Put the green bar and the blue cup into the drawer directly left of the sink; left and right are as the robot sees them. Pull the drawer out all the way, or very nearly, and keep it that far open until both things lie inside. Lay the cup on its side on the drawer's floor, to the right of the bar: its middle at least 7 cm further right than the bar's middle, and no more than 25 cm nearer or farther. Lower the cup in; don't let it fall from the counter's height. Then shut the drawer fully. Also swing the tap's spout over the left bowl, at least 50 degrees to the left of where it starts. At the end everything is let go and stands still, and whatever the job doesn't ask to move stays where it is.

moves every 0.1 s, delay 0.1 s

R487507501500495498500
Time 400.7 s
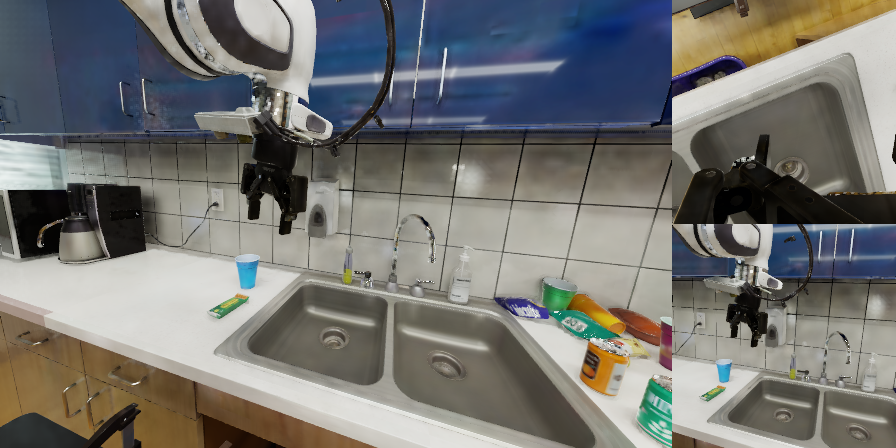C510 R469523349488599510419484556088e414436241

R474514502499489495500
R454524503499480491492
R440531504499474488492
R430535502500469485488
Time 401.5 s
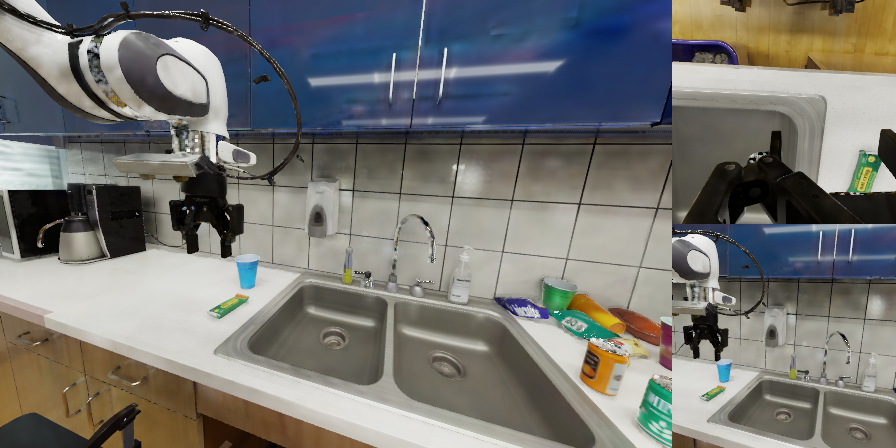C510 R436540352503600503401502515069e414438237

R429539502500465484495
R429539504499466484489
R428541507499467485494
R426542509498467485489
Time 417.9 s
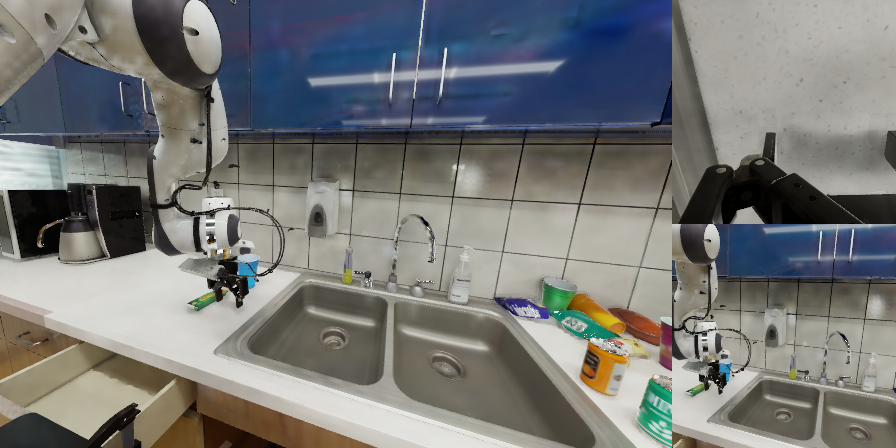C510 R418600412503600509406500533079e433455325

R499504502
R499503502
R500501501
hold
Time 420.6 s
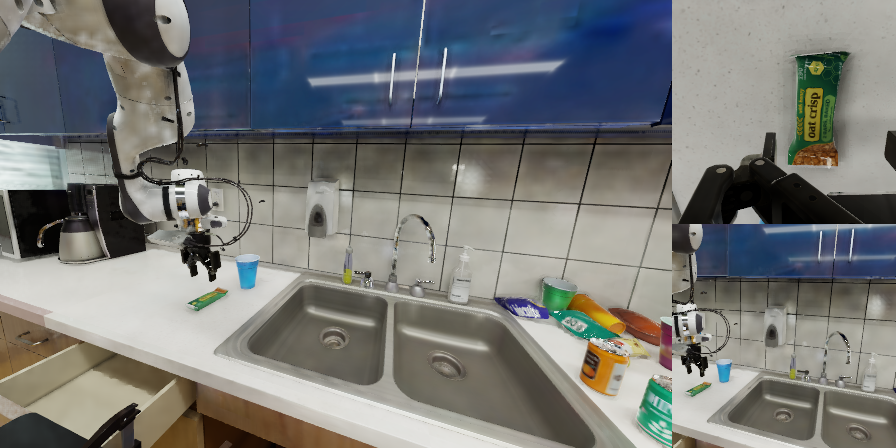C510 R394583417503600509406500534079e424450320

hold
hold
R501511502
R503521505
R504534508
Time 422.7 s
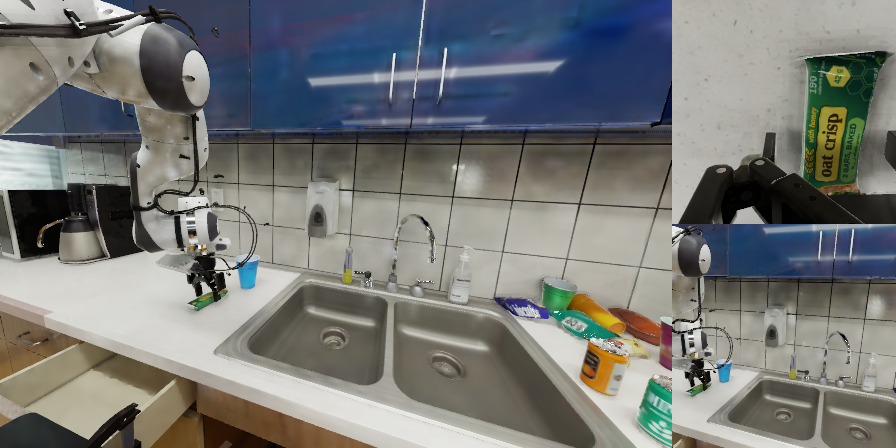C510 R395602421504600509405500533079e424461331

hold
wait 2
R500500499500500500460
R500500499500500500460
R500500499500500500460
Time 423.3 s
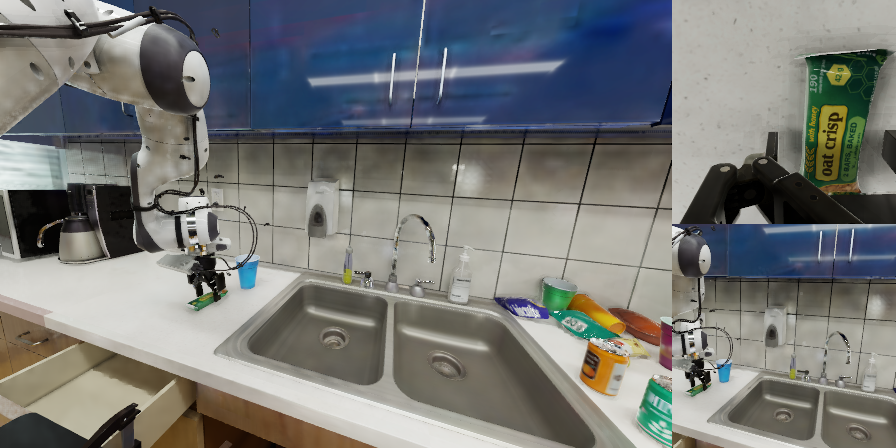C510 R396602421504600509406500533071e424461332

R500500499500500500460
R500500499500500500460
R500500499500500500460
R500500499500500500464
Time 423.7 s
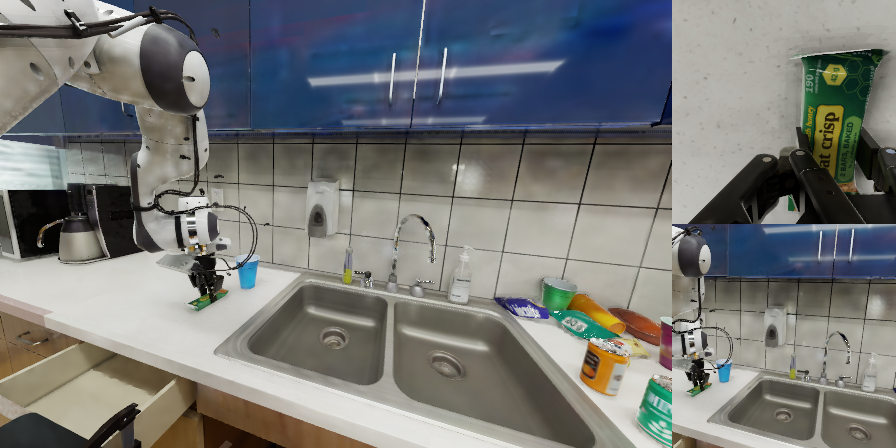C510 R396602421504599509405500533037e424461332

R500500499500500500464
R500500499500500500464
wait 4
R498486496
R496471494
R485455481498500501490
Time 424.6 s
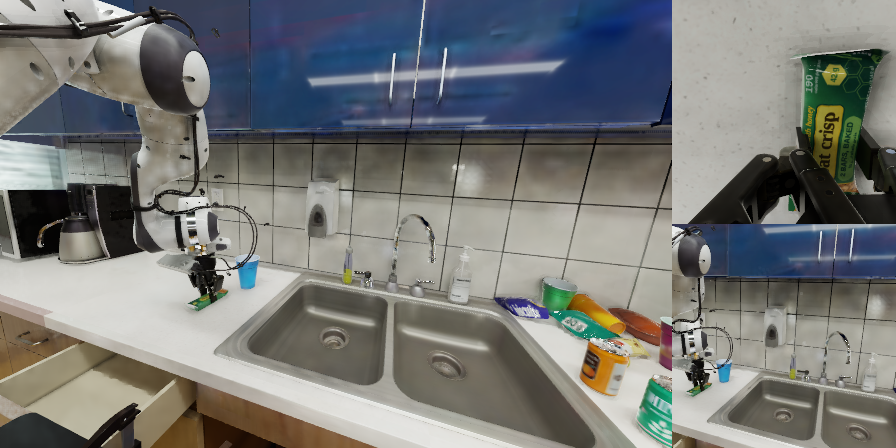C510 R395601421504599510405500533037e424460331

R475443467495499502490
R461452445490499502490
R452466431487497502490
R447482422485497503490
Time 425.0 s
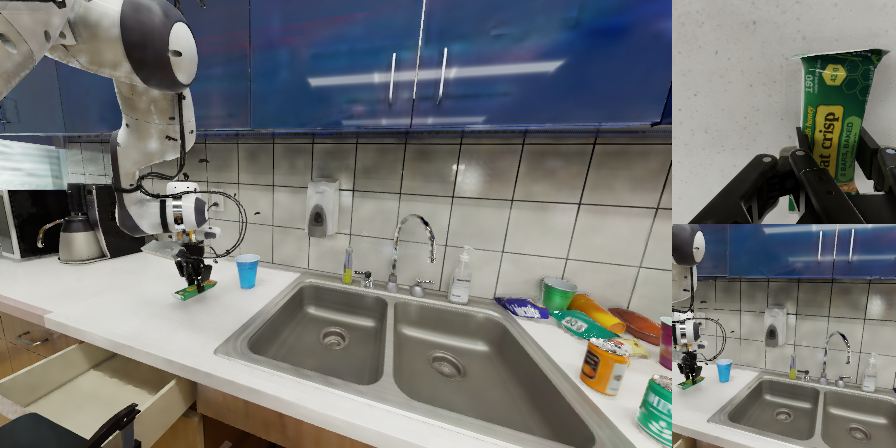C510 R386590415501600506406499533037e422454325

R445491420484496504490
R445495422484497504490
R446494424485497504490
R445493426485497503490
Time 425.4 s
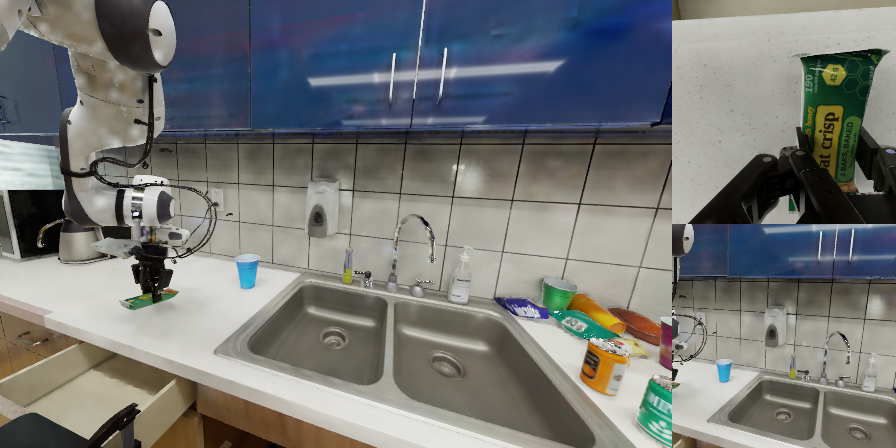C510 R367590393496600491405499530037e418450320

R445492426485497503490
R445493427485498503490
R445495429485498503490
R456513442488499503490
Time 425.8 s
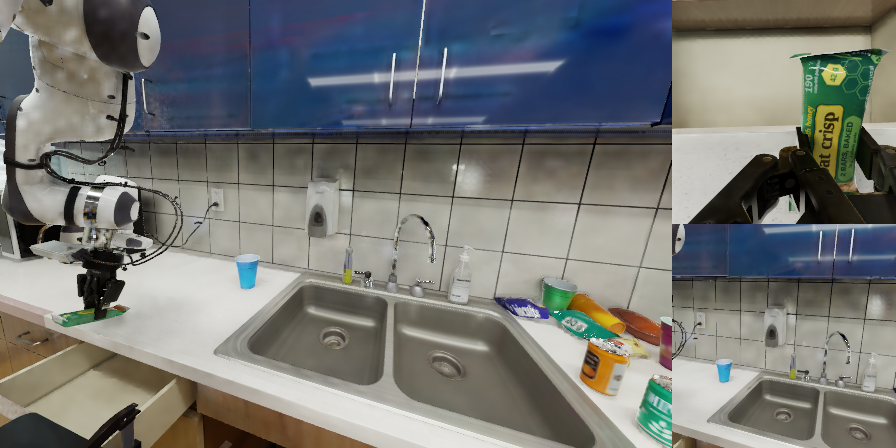C510 R348590372493597477404500527037e413450319

R466532456490499502490
R481549474493500502490
R489561490496501502490
R497563503502501500490
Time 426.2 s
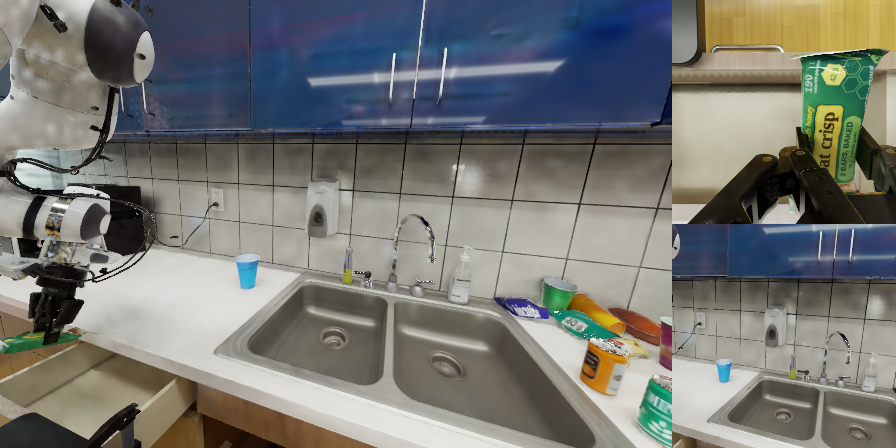C510 R339598358493595469403501525037e408453323

R498560510506501499490
R497554514512501497490
R496549515515500496490
R496549514519500495490
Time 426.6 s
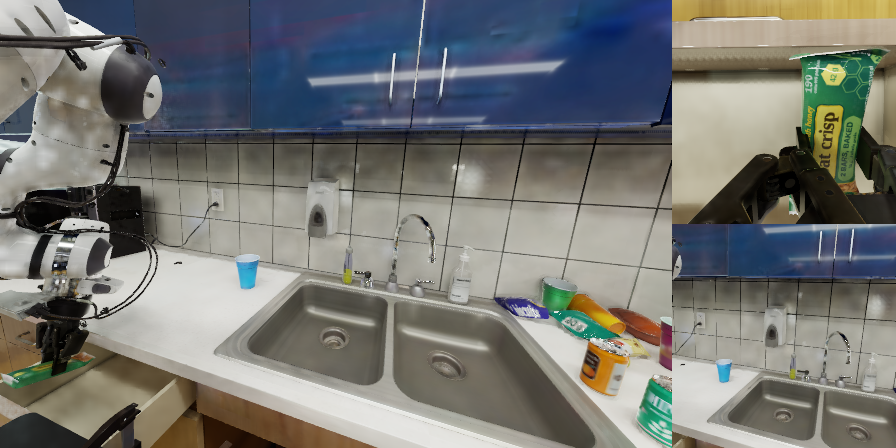C510 R340618359494597476403500526037e402463330

R496551512521500494490
R496548508518500495490
R497544505515500496490
R497535505511500497490
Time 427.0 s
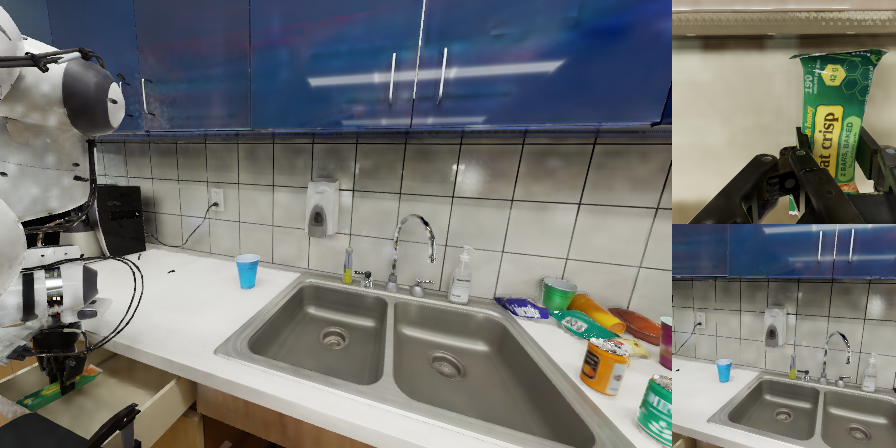C510 R340633361499600496403500526037e386471329

R498529508508500497490
R498518510505500498490
R497510510503500499490
R498504510
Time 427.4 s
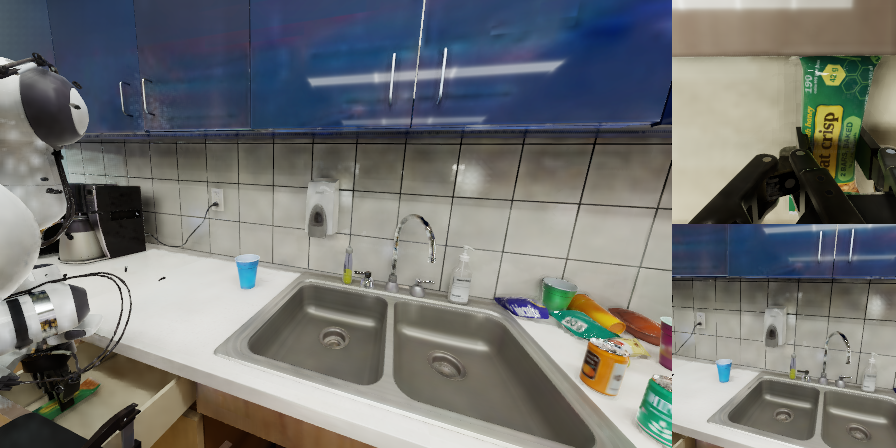C510 R340641361502600503403501526037e375477326

R498500509
R498500507501500500522
R498500505501500500522
R499500503501500500522
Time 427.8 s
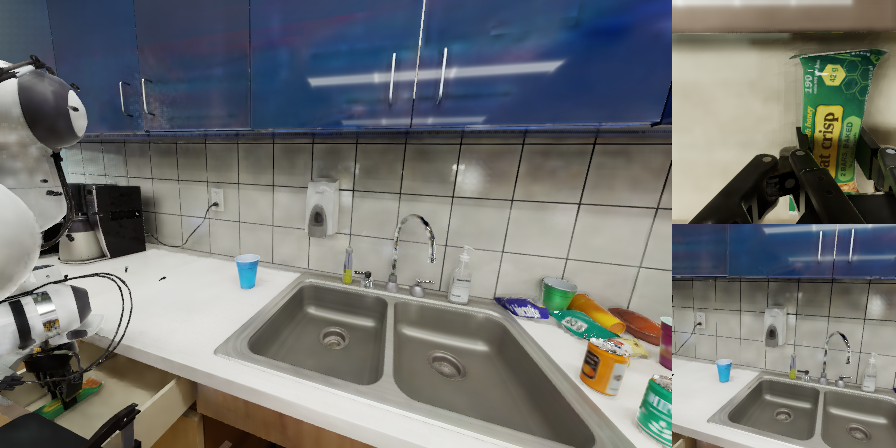C510 R340642362502600504403501526041e375478326

R499501502500500500514
R500501501500500500505
hold
hold
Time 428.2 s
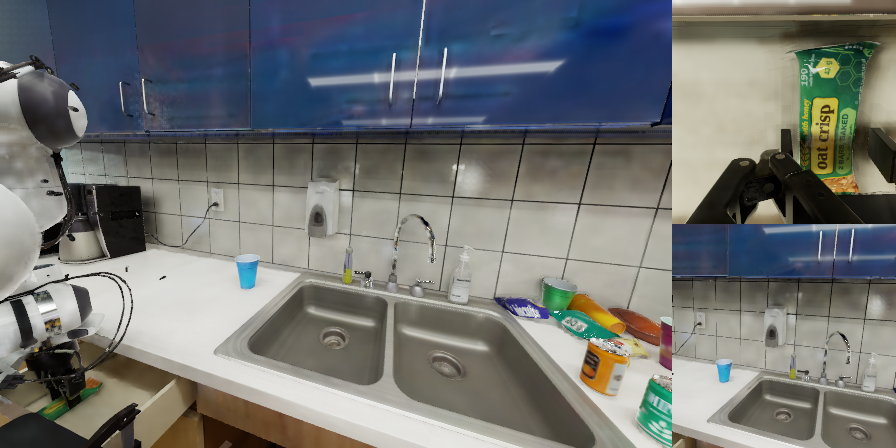C510 R339642363502600505403500526059e375477326

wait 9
R500485499499500501500
R499469498498500501500
R499447497496500501500
R502428494495500501500
R507410492495499500500
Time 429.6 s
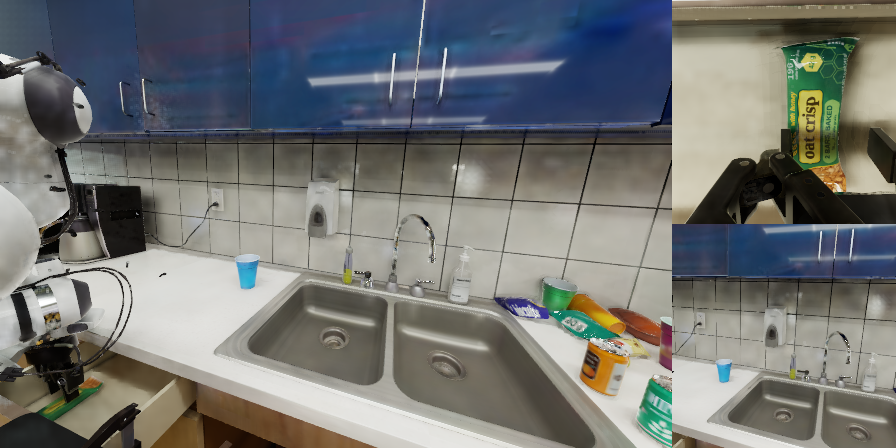C510 R337636364500600504404499527059e378474326

R512400489496499499500
R518396488495495496508
R522396488494491494508
R528418497491482489507
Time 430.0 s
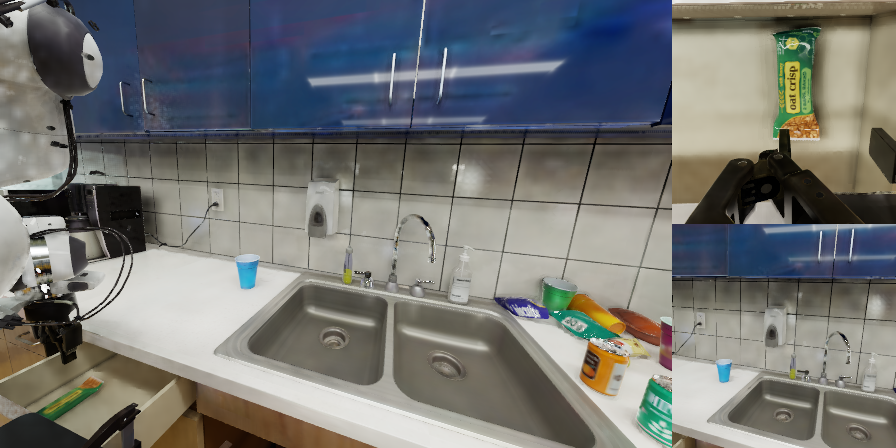C510 R337611367500600501403500526064e390457320

R532440506488475485500
R532464513485471483500
R527479520483469483500
R523488524483467483500
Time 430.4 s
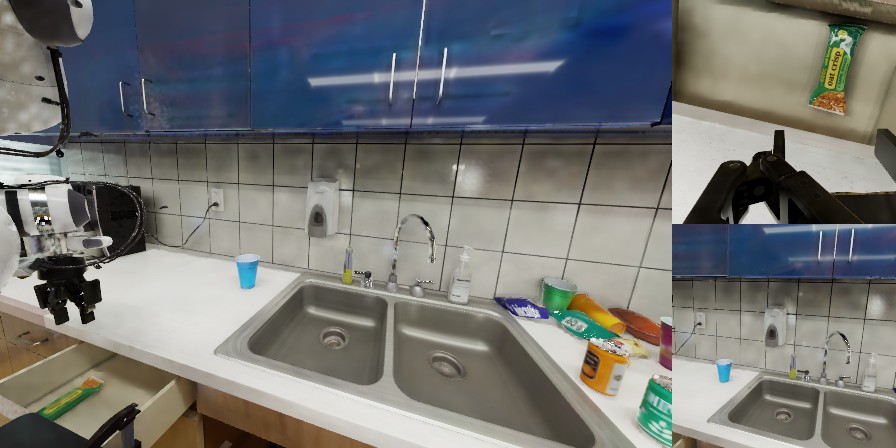C510 R345593369514599495401514506068e398447311

R520492528483467483500
R519494530482467482506
R517494531482467482506
R516493532482467482505
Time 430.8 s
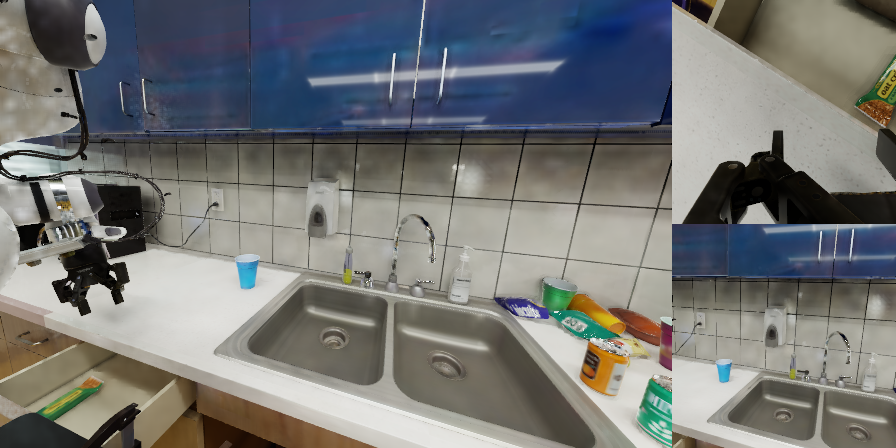C510 R355588379537592488411532468072e395453317

R515492532483467482500
R516491532483467481500
R517490532483467481500
R517489532482467481500
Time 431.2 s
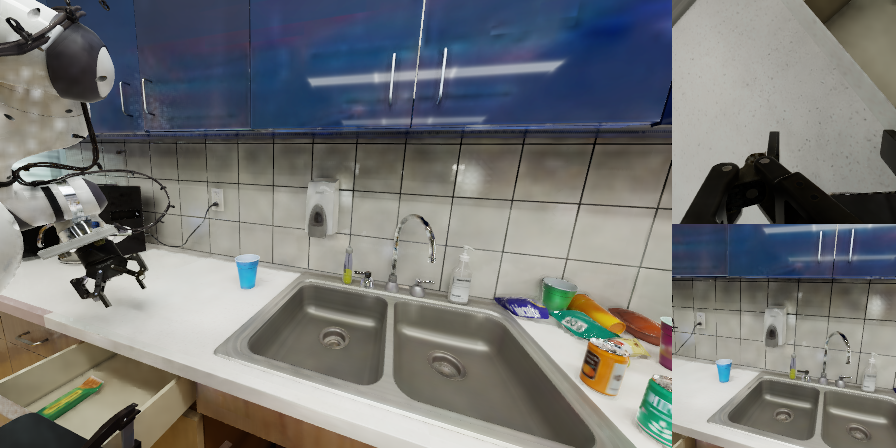C510 R361585387555583491431540440075e391459323

R517488533482467481500
R518488533482467481505
R518488532483468481505
R518487531483468480506
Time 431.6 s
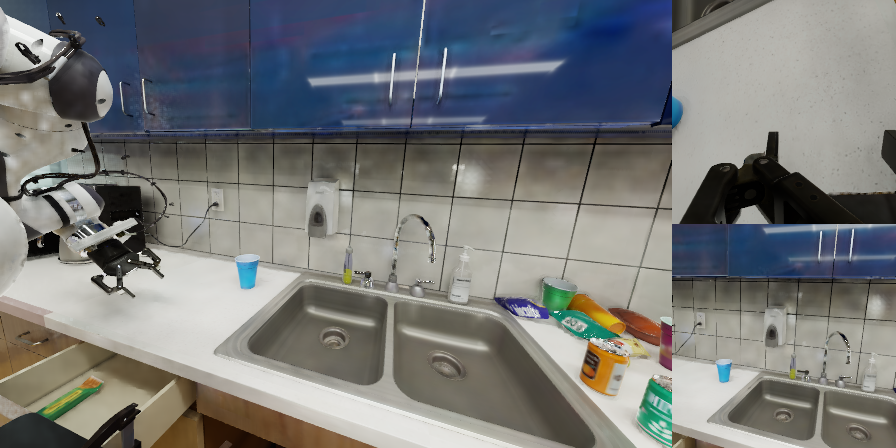C510 R368582399573568504468539413078e387466326

R519486531483468480500
R519486530483468480500
R519486529482468480500
R521486527482468480500
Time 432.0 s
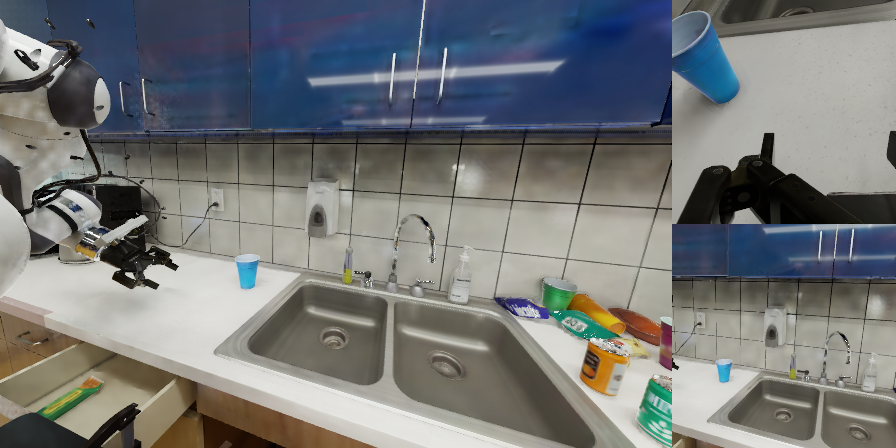C510 R374578411581554521506529404082e385468327

R521487527482468480500
R521488526483467481505
R521487525483467481505
R529493529486469481505
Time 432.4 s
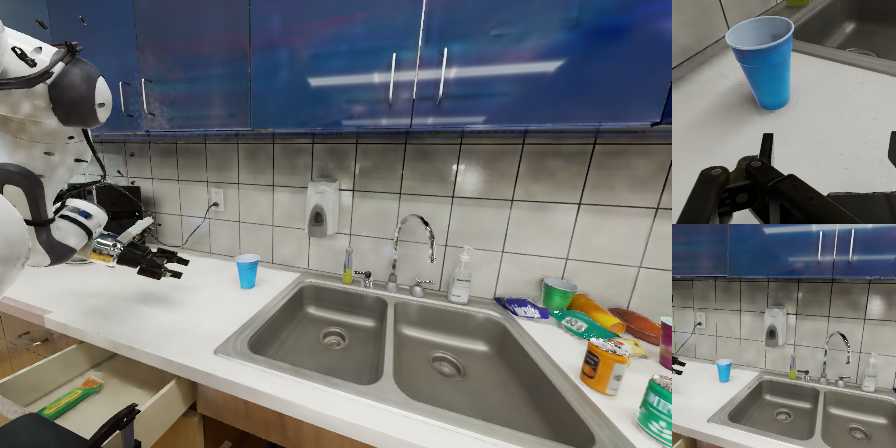C510 R381576422582541541541510409085e385468327

R537499533490472480500
R545515533499482483500
R549530532506491487500
R540535526509497492500
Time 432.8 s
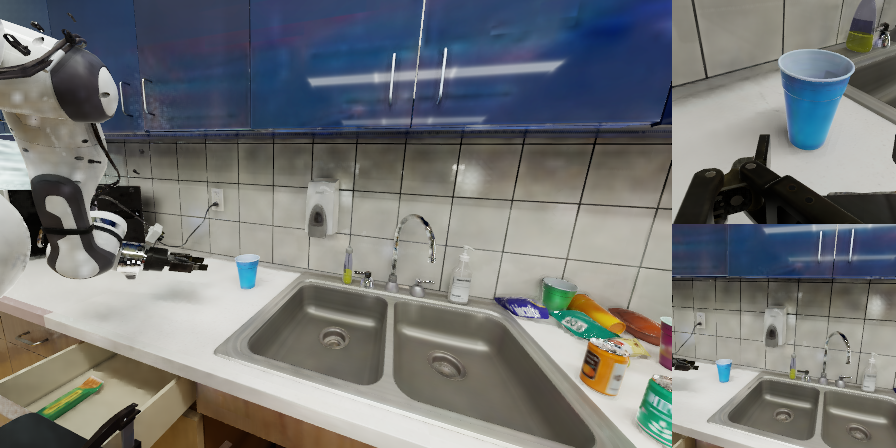C510 R390575433576528559562496422088e387468328

R529536522510500495500
R513525515507501498500
R503513510504501499500
R497503505
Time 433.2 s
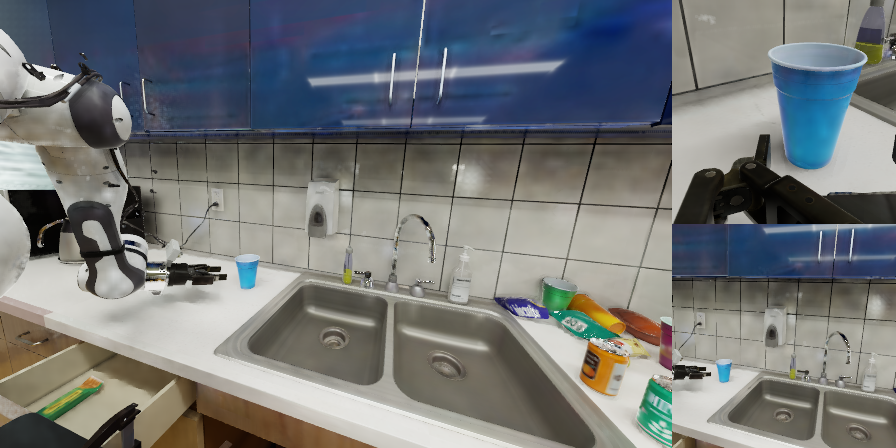C510 R402585440576517563564499423088e386478334

R496498503
R497497501
R498498499
R499499498
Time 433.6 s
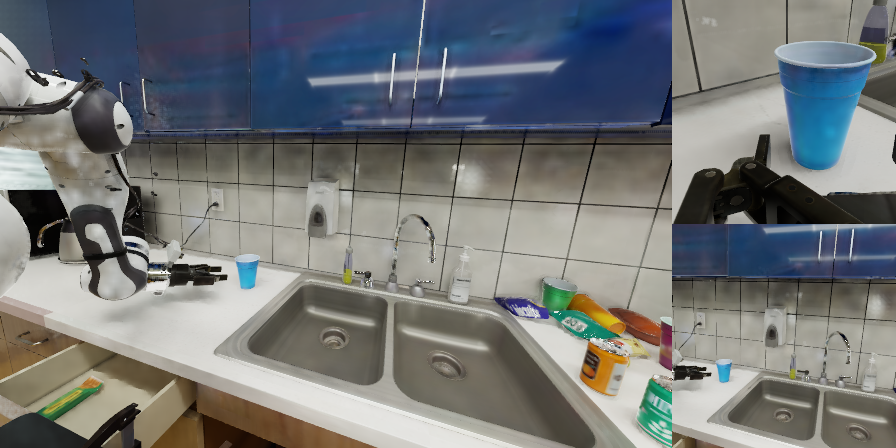C510 R402585441576516563564500423088e386479334

R499501497
R500501498
R501502498
R501501498
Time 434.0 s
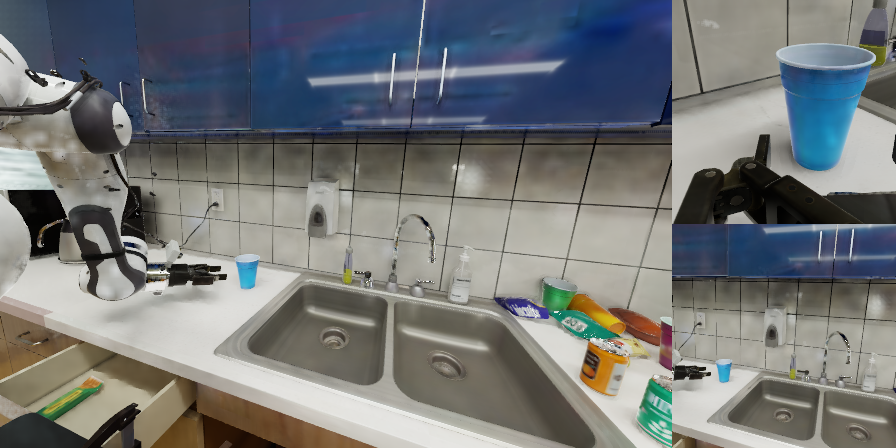C510 R401585441576515563564500423088e386480334

hold
hold
hold
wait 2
R509503509
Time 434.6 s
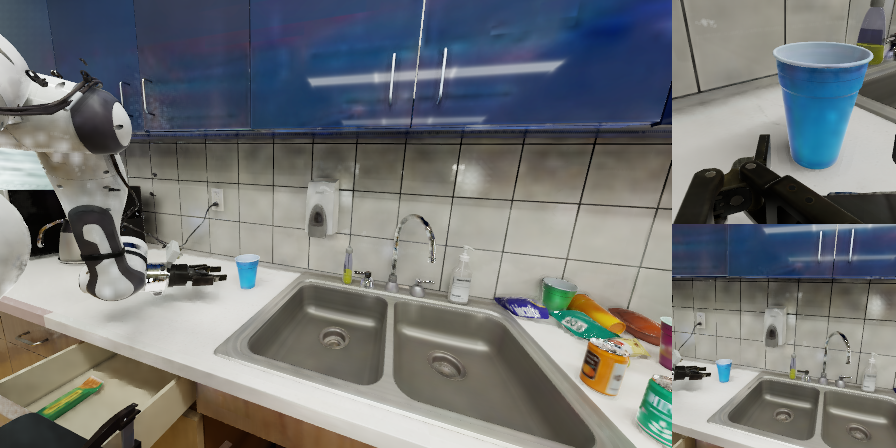C510 R401585441576515563563500423088e386480335

R519506518
R528508526
R533511532
R529511532
R524510529499497500500
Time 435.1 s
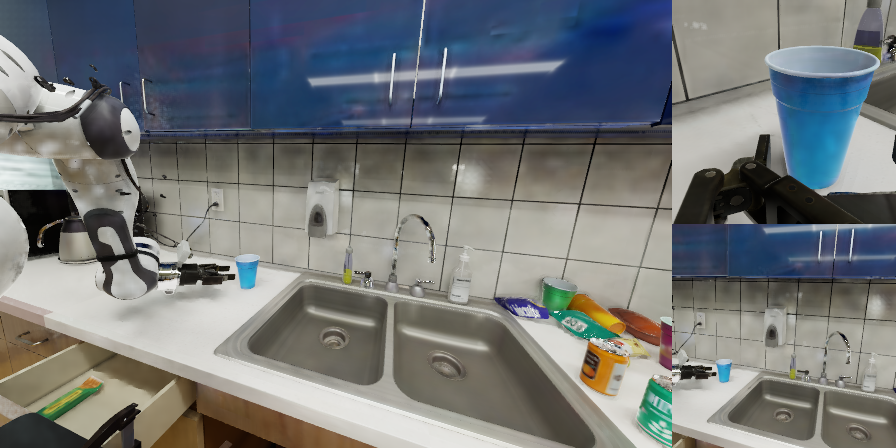C510 R409586446578515561561500421088e388482337

R519509526499496500500
R517508524499496500500
R515507520499496501500
R515506517499496501500
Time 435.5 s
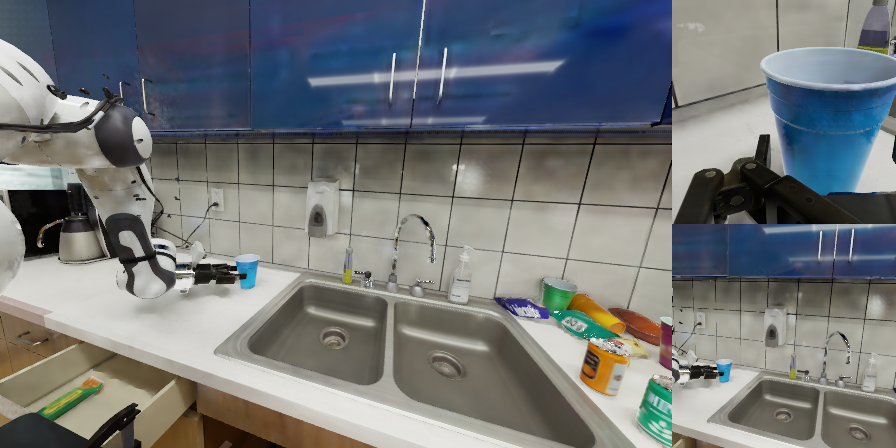C510 R416587451578514560561500421088e391485339

R510505513498496501500
R506504510499496500500
R501504508499496500500
R499504507499496500500
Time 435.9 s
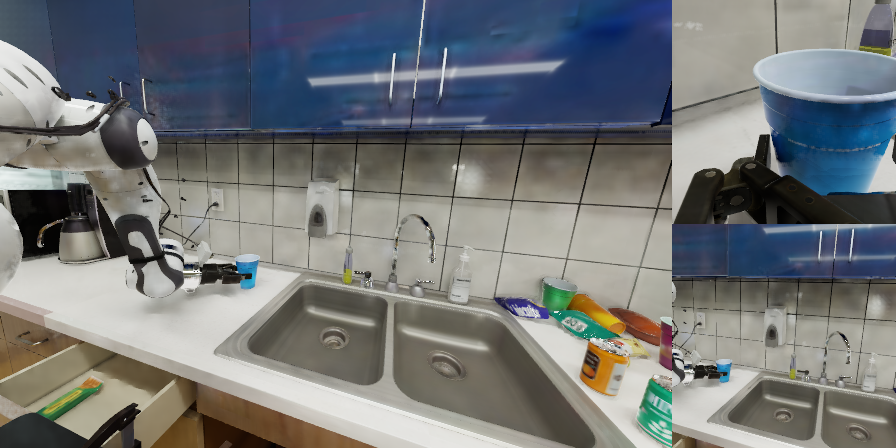C510 R419588453578515560561500421088e392486340

R499504507499496500500
R499503507499496500500
R500503506499497501500
R501502504
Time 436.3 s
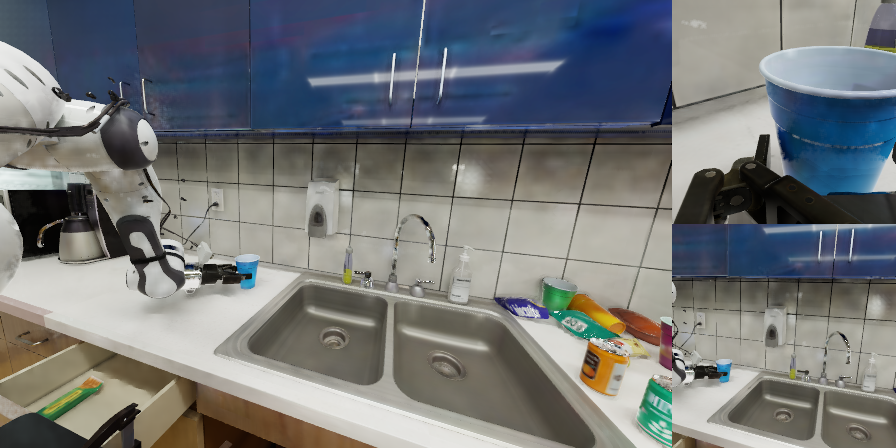C510 R419588454577515562562500422088e392486340

R501501502
hold
hold
hold
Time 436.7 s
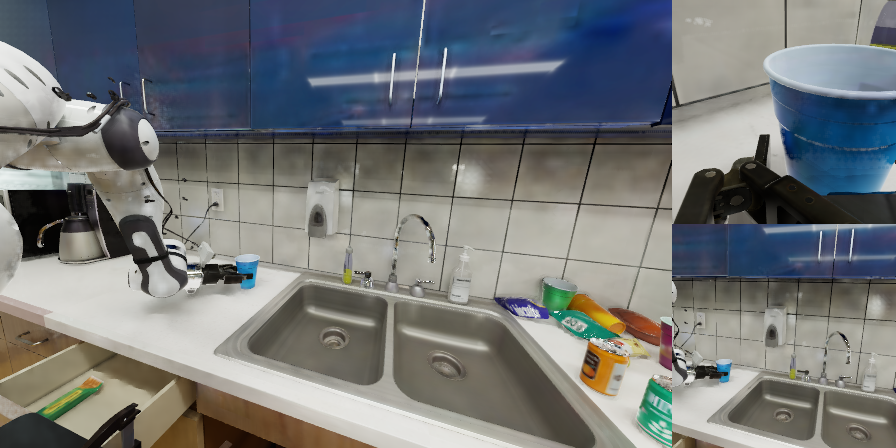C510 R419589455576516563564500423088e393486340

hold
R500499500500500500460
R500499500500500500460
R500499500500500500460
R500500500500500500460
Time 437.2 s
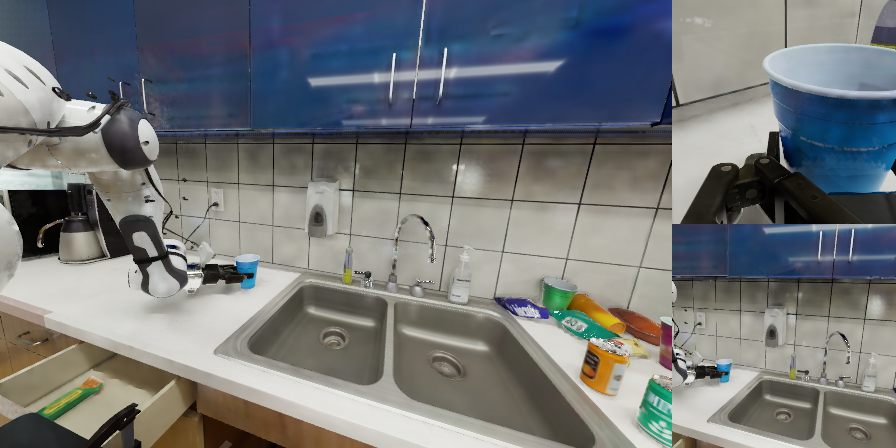C510 R419589455576516563564500423073e393486340

R500500499500500500460
R500500499500500500460
R500500499500500500460
hold
